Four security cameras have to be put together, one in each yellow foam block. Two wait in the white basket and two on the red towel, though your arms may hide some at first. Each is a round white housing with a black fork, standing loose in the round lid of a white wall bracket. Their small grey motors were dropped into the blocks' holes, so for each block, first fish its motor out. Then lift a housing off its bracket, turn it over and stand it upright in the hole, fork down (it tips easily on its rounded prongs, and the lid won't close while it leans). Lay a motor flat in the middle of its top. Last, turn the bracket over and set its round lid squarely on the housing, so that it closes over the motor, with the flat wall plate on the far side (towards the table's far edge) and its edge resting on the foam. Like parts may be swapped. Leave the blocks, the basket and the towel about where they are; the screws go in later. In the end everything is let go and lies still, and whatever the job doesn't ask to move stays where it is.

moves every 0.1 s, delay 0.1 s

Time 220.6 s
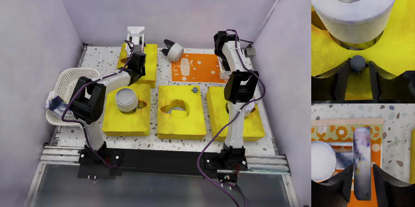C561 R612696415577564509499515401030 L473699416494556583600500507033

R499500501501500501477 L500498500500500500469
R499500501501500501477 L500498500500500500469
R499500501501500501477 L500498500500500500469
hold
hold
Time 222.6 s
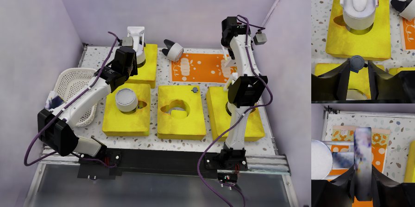C561 R611673416576561524512524404024 L469663392504549587600496497031

R500491501 L500507461496510504490
R501492501 L499511454494511505490
R501494502 L501512464495510504490
R501496502 L501517465494510504490
L500529464493509505490
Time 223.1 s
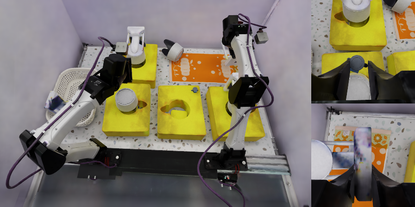C561 R611670416575560526513526404024 L467656379511546588599495490031

L500539459491510506490
L501534466492509505490
L500528472493508504490
L502527477494507504490
R500503501 L503531478493507504490
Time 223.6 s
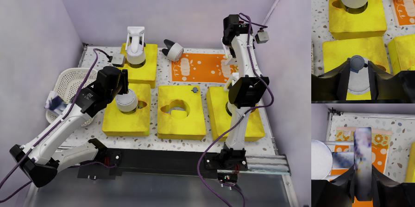C561 R611669416575560527513527404024 L464660367516549586599497483031

R500504500 L503531479493507504490
R500504500 L502526483494506504490
R500504500 L503524486494505504490
R500504500 L504524488495505504490
R500504501 L504524489495505503490
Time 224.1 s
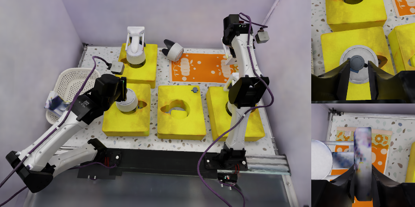C561 R611669416575560527513527405024 L463664361519551584598498480031

R500504500 L503525489495505503490
R500504500 L503523489495505503490
R500504500 L504521491495505503490
R500504500 L505520493495504503490
R500504500 L505519495495504503490
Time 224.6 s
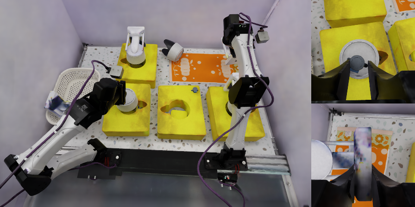C561 R611669416575560527513527405024 L462666358520551584598498478031

R500504500 L506519496495504504490
R500504500 L505519496495503503490
R500503500 L505519496495503503490
R500503500 L504516497496503503490
R500503500 L503509499497502502490
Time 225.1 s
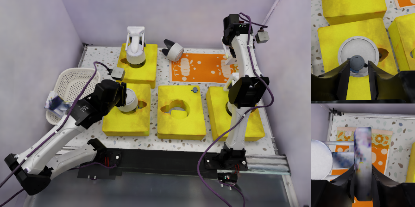C561 R611669416575560527513527405024 L462669357521553582597499476031

R500503500 L503503500
R500503500 L502501500
R500503500
R500503500
R500502499
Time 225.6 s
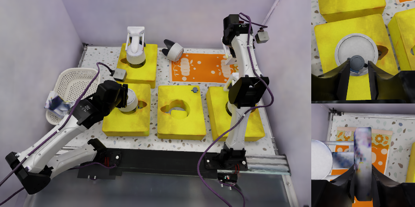C561 R611670416575560527513527405024 L463670357521555581597499475031

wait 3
L499498501
L499498501
L500498501
L500500509
L501501516
L502507518
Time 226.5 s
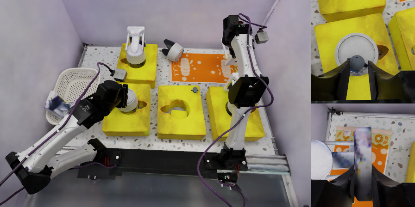C561 R611670416575560526513526404024 L463671357521556580597500474031

L503509517502500498490
L505509513504501497490
L503507509503501497490
L503505507503500497490
L502503506504500497490
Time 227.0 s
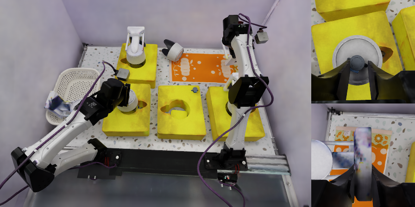C561 R611670416575560526513526404024 L464676361520558579597502474031

L502505505503500497490
L501507504503500498490
L501504504503500498490
L501504505503499498490
L501504505503499497490
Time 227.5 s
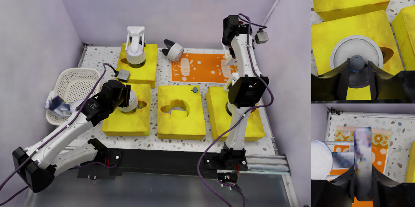C561 R611670416575560526513526404024 L464679361521558579596501473031

L501503504503499497490
L500503503502499498490
L500504502
L500504502
L500503502
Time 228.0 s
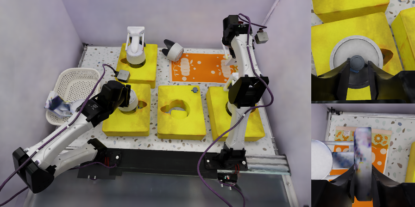C561 R611670416575560526513526404024 L464679362522556580596500474031

L500503502
L499504502
L499504501
L498504500
L499504498
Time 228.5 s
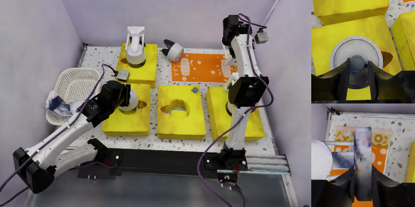C561 R611670416575560526513526404024 L464679363522554581597500474031

L499504498
L500504498
L499504498
R496496500501499501490 L499504498498500501514
R491494500503497501490 L499504498498500501510
R482488500506494503490 L499504498498500501509
R474482500510491504490 L499501498
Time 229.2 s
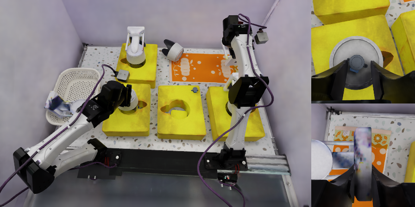C561 R611671415575561525513525404024 L464679363522555581597500474041

R465471502517487506490 L499496497501500499500
R458466505521484506490 L499492496502501498500
R454466506524482507490 L500488495504501497500
R455468510525482507490 L500483495506501496500
R456477512524482507490 L501473494510502494500
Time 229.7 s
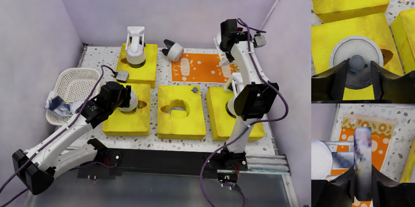C561 R601666410568560542524537410024 L464679361523555581596499474040

R456482513523482507490 L502465493512502491500
R456488513522481508490 L505459496510501488500
R455489512522481508490 L508456499507501485500
R455488511523481508490 L512458510498498482500
R455486510524481508490 L514455519493495479500
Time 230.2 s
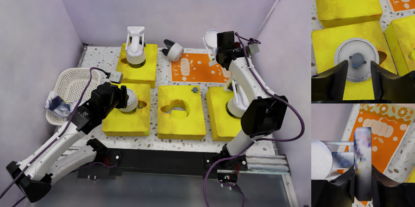C561 R589667407554555563536553423024 L463671358528547584596492473040

R454484509526481508490 L515457527489493477500
R454482508527480507490 L516464528486493477500
R453480507528480507490 L517469525484494477505
R453477506529479508490 L517469525484494477505
R452472503530479508490 L517470524484494477506
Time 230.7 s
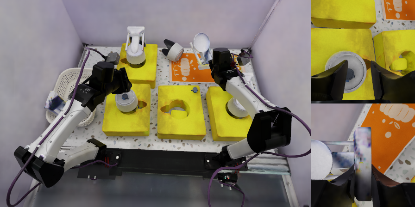C561 R576672404538545581546567442024 L467665369529560575594469489043

R451467500532478509490 L516471523485494477500
R451461497534478509490 L516475523484494477500
R451456494535477510490 L516477522483494478500
R452452491535478510490 L517478523483494478500
R452450488535477510490 L517477523483494478500
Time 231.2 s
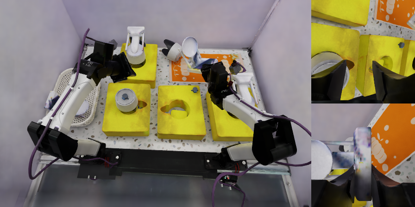C561 R564673400517526595552580469024 L471662378535571560586449510047

R451448484536477510490 L518478521484494478505
R452448480536477510490 L519478521483494478505
R450449477536477509490 L521477520483494478505
R448451476535476509490 L521476520483494478500
R445458479532478507490 L522476519483494479500
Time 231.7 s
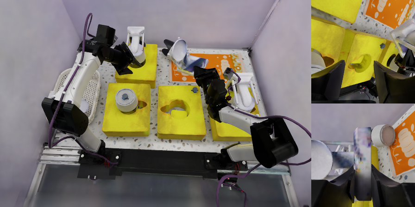C561 R550667394495498600549587504024 L477661388546577544571438533052

R445466482529480504490 L522476518482494479500
R451470485525483503490 L524475516482495478500
R459472487522486502490 L526475515481495478500
R474471490518491503490 L527474510482495479500
R483471492515493504490 L528473507483495481500
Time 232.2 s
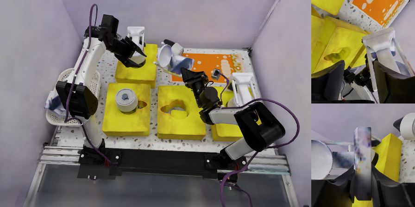C561 R534665391477481595546584528024 L485659396559576529554437555052

R487472494513494504490 L525474502486496483500
R488475495511495504490 L522474500489497486500
R488478496510495503490 L520476499492499488500
R488480496509495503490 L519477498494500489500
R489481496509495503490 L519479497495500490500
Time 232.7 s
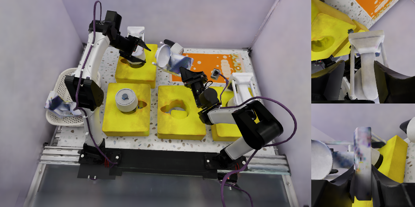C561 R532662390476475594545583533024 L491656399567571520541441570052

R492482497507496503490 L517481496497501492500
R496484497506498502490 L516480497498501492500
R499489498504499502490 L516479498498501492500
R501495499 L516480498498501492500
L514482497499501493500
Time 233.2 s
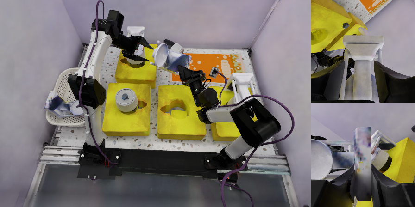C561 R530657389473468591541581541024 L494654399571569516537445575052

R501502501 L512483496500502495500
R501504501 L510484496502502496500
R501504501 L508484496503502496500
R501504501 L508485496503502496500
R501504501 L508486496503502496500
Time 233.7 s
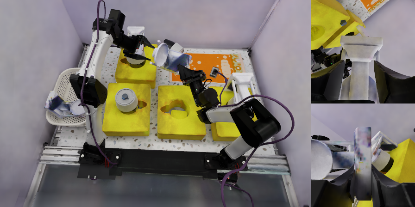C561 R530657389473467590541581542024 L496653400572568515535446577052

R501504501 L507486496503502497500
R501504501 L505488498503502497500
R501504501 L502489499504501498500
R501504501 L500494500
R501503501 L499498500
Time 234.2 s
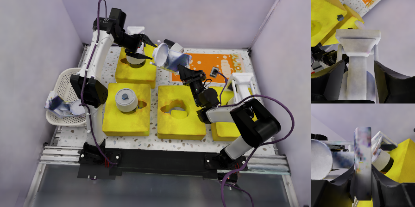C561 R530657389473467590541581542024 L498650398575565514535444575052

R501503501
R500503501
R500503501
R500502500
hold
hold
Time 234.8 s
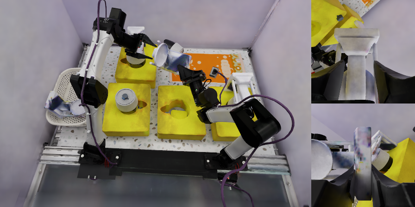C561 R529657389472468590541581542024 L498650399575565514535443575052

hold
hold
hold
hold
L499502501
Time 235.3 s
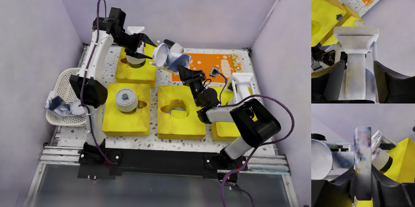C561 R529657389472468591541581541024 L498649398575564515534443574052

L499502501
L501503500
L503503499
L509503496
L514501494502500500500
L520498490
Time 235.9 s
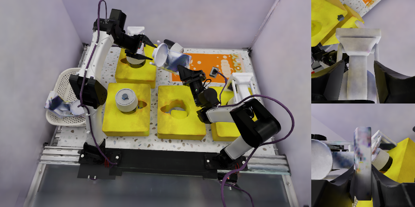C561 R529657389472468591541581541024 L498651398575565514534444575052

L522496490
L520495494503499500500
L516496498502498500500
L513499500
L510501500
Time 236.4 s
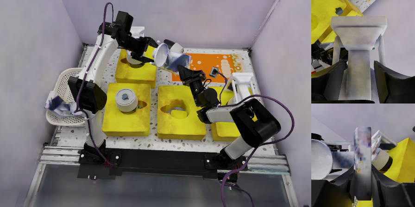C561 R529657389472468591541581541024 L505649393576564514535442574052

L510501499
L509500498
L509498498
L506500498
L503502498
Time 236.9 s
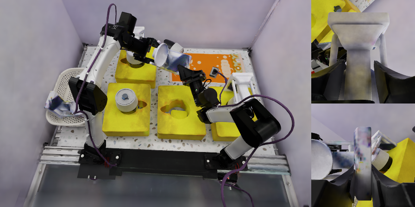C561 R530657389473468591541581541024 L508649391576564514534443575052

L502503499
L502502499
L502501499
L502501499
L503502499
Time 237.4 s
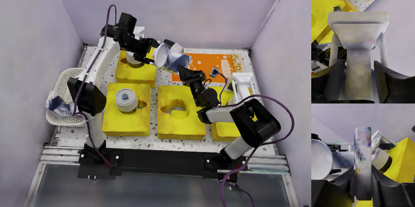C561 R530658389473468591542581541024 L508649391576564515533442575052

L503502499
L502502499
L502501499
L502501499
L502501499
L502501499
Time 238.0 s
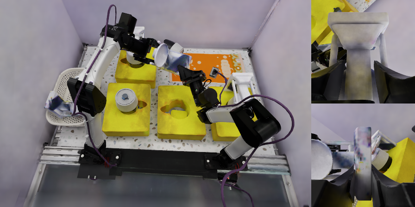C561 R530658389473468591542581541024 L508650391575564516533442574052

L502501499
L502501499
L502501499500501500460
L502501499500501500460
L500501500500500500460
L499500500500500500460
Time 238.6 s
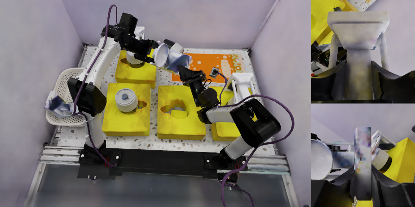C561 R530658389473468591542581541024 L509650391575564516534442574040

L500501500500500500460
L499501500500500500460
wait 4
R500499501500500500526
R500499501500500500526
R500499501500500500524
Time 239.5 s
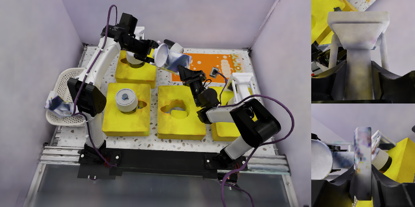C561 R530658389473468591542581541036 L509650391575564516534442574040

L499497502
L498496503
L498496503
L498496503
R505502493 L498496502
R511503486 L498496502
R520505475 L492497506
R527507466 L485499510
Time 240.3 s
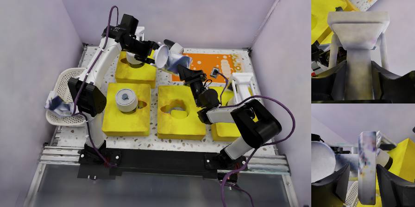C561 R531657387473467591541581542049 L509651390575565515535443574040

R527509464 L478501514
R524511465498499500500 L474506517
R512518467494497500500 L473511513502502503490
R503524467490495500500 L474514507504503507490
R489528471486494500500 L478512498510504512490
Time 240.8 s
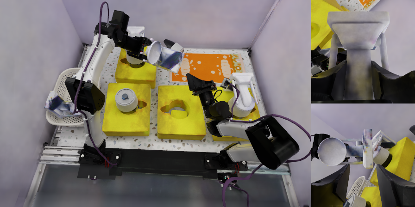C561 R539656374473465590539582543049 L500650396573565520534440572040

R478534474483493499500 L480510494514504516490
R472538481480494498500 L481507490518504519490
R471542486479495497500 L480504486519503520490
R472538489479496497500 L481502485521503521490
R471530490481496497500 L484501487522503521490
